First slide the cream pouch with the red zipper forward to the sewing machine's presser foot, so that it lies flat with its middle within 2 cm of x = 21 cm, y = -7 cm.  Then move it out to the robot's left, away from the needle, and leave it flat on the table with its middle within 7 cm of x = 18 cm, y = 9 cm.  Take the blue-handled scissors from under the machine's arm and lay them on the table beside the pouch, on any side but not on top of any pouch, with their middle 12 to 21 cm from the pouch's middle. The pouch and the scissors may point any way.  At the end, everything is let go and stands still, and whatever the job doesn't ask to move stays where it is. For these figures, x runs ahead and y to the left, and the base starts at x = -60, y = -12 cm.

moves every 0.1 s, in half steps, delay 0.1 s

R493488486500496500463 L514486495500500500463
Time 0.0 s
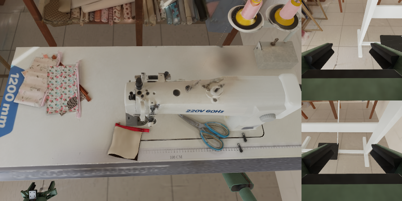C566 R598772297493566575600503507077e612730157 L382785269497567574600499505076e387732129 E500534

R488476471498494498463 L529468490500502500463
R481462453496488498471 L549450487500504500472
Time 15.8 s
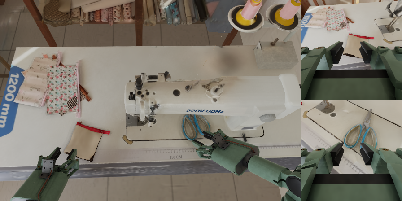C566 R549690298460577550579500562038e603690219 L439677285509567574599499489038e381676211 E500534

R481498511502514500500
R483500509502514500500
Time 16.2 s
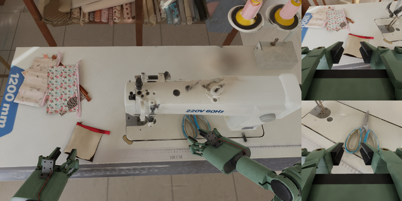C566 R545690301466577555585500553038e598689219 L439677285509567574599499489038e381676211 E500534

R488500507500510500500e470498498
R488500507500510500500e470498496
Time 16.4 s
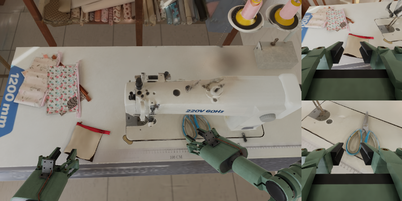C566 R544690301468576556587500550038e596689219 L439677285509567574599499489038e381676211 E500534

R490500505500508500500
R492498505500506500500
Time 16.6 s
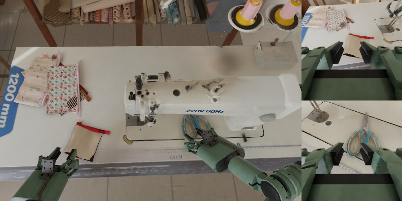C566 R543690302470576557588500547038e593689219 L439677285509567574599499489038e381676211 E500534

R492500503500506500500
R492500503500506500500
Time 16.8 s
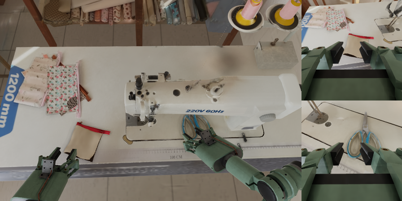C566 R542690303471576558590500545038e592689219 L439677285509567574599499489038e381676211 E500534

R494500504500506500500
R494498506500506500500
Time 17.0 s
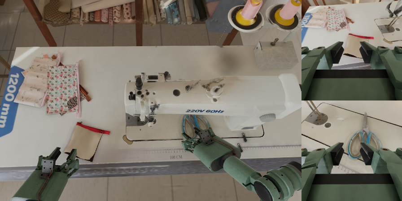C566 R541690303473576558591500542038e591688219 L439677285509567574599499489038e381676211 E500534

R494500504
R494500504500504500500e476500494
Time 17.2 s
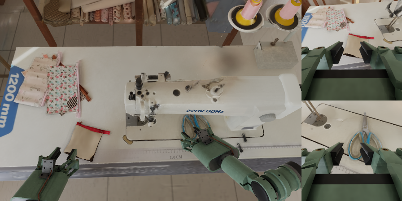C566 R541690303474576559591500541038e589688219 L439677285509567574599499489038e381676211 E500534

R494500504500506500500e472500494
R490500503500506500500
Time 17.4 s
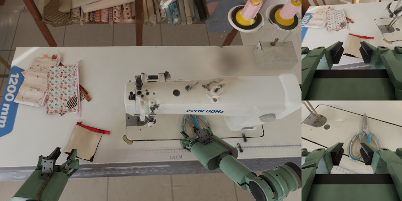C566 R540690304475577559592500539038e587688218 L439677285509567574599499489038e381676211 E500534

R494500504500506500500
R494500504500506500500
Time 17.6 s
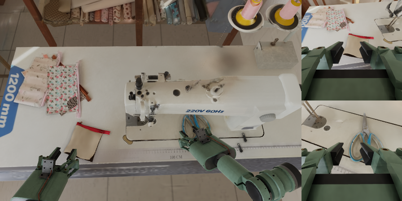C566 R539690304476576560593500537038e585688218 L439677285509567574599499489038e381676211 E500534

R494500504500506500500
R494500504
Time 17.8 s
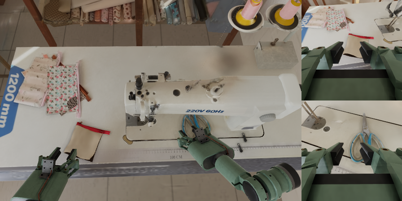C566 R539690305477577560594500535038e585688218 L439677285509567574599499489038e381676211 E500534

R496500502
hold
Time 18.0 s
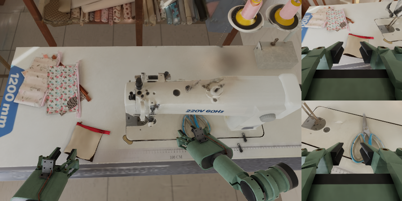C566 R538690305478577560594500534038e584687218 L439677285509567574599499489038e381676211 E500534

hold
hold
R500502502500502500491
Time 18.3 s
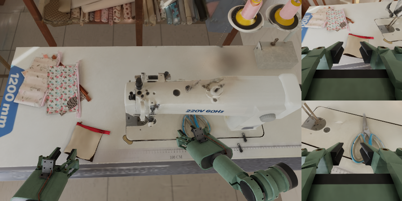C566 R538690305478577561594500534038e584687218 L439677285509567574599499489038e381676211 E500534

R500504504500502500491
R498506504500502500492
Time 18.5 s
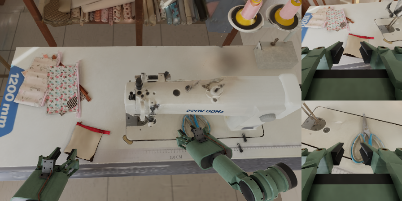C566 R538690305478577561594500533033e584687218 L439677285509567574599499489038e381676211 E500534

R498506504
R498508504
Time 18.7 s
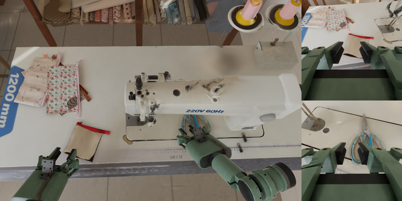C566 R538690306479576561594500533028e583688218 L439677285509567574599499489038e381676211 E500534

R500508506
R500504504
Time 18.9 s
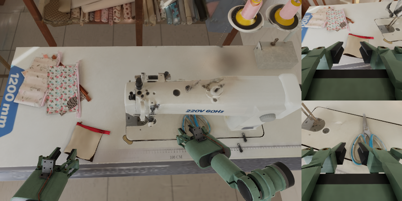C566 R538691306479576561594500533028e583688218 L439677285509567574599499489038e381676211 E500534

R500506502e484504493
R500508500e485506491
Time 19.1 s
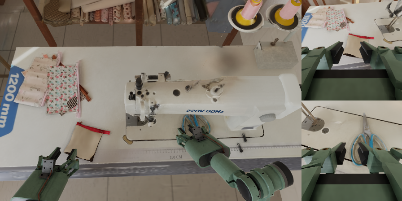C566 R538692307479576561595500533028e583688217 L439677285509567574599499489038e381676211 E500534

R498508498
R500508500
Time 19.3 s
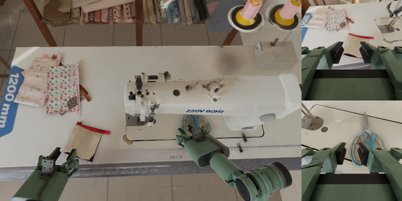C566 R538693306479577561595500533028e582689216 L439677285509567574599499489038e381676211 E500534

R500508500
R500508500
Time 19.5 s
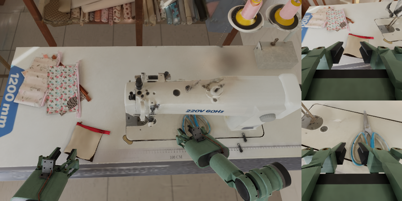C566 R538693306479577561595500533028e582689216 L439677285509567574599499489038e381676211 E500534

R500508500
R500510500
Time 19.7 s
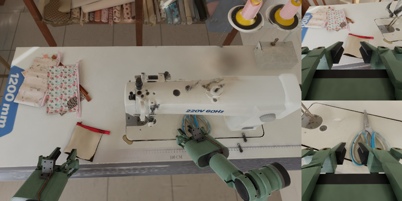C566 R538694306479577561595500533028e582690216 L439677285509567574599499489038e381676211 E500534

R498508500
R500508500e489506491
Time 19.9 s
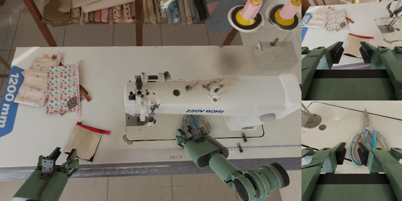C566 R538695307479577561595500532028e582690215 L439677285509567574599499489038e381676211 E500534

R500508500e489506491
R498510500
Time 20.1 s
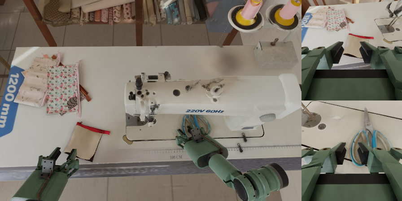C566 R538696306479577561595500533028e581691215 L439677285509567574599499489038e381676211 E500534

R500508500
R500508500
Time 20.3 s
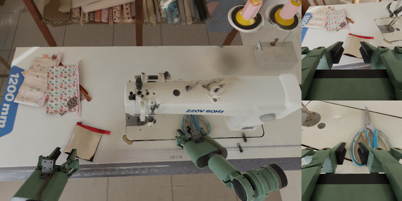C566 R537696306479577561595500533028e581691214 L439677285509567574599499489038e381676211 E500534

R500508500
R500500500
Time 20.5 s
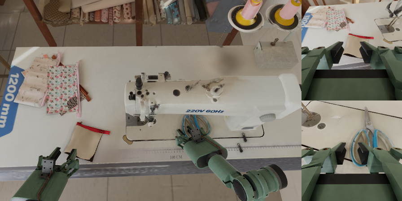C566 R537696307479576561595500533028e581692214 L439677285509567574599499489038e381676211 E500534

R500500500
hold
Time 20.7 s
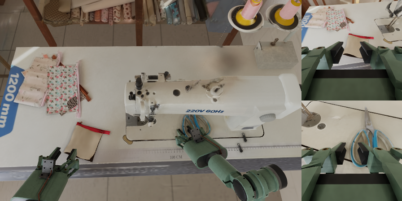C566 R537696307479576561594500533028e581692214 L439677285509567574599499489038e381676211 E500534

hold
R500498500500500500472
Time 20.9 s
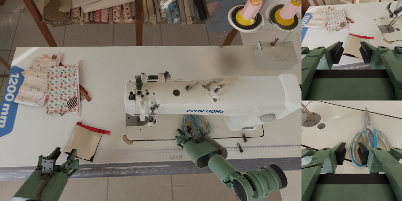C566 R537696307479576561594500533028e581692214 L439677285509567574599499489038e381676211 E500534

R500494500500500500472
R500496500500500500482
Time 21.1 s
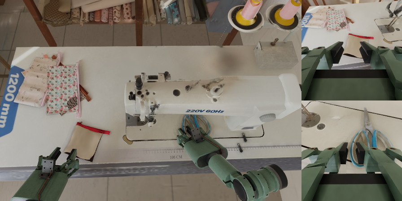C566 R538696307479576562595500532013e581692214 L439677285509567574599499489038e381676211 E500534

R500500500500500500493
R501490488500500500493
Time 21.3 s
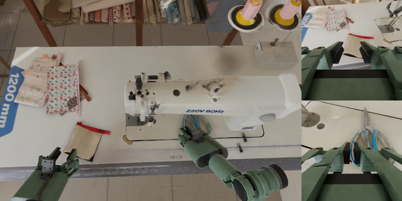C566 R538696307479576561595500532008e581692214 L439677285509567574599499489038e381676211 E500534

R500476476500500500493
R503468460500484500493
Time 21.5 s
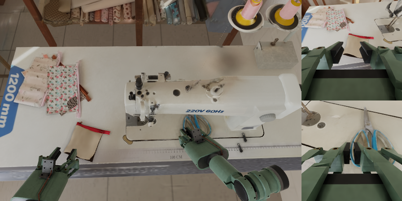C566 R538696306479577561595500532008e581692214 L439677285509567574599499489038e381676211 E500534

R507466448500468500493
R514466445500464502493
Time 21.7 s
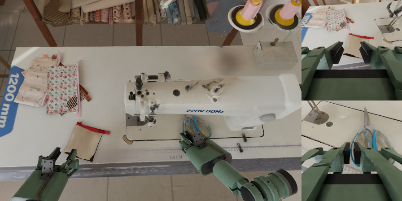C566 R538691300474577559591500541008e582691215 L439677285509567574599499489038e381676211 E500534

R512466445500462502493
R510464444500462500493
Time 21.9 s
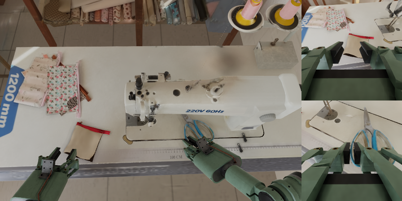C566 R539688294466577554584500554008e585691216 L439677285509567574599499489038e380676211 E500534

R510464444500462500493
R512464443500462500493
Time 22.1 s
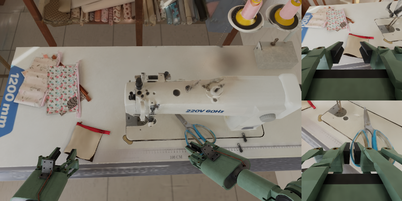C566 R540686289460577550578500562008e588690217 L439677285509567574599499489038e380676211 E500534

R512464443500462500493
R506478468500480502493
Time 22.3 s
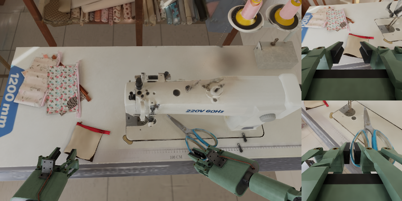C566 R541681282452577542566500575008e591687219 L439677285509567574599499489038e380676211 E500534

R502494494
hold
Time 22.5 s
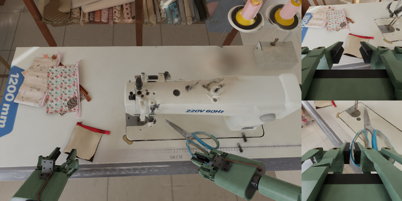C566 R542679279449576540561500579008e592686220 L439677285509567574599499489038e380676211 E500534

hold
R490506501
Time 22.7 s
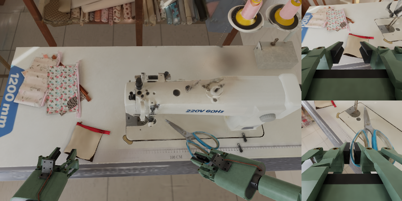C566 R542679279449576540562500579008e592686220 L439677285509567574599499489038e380676211 E500534

R480512503
R476516502
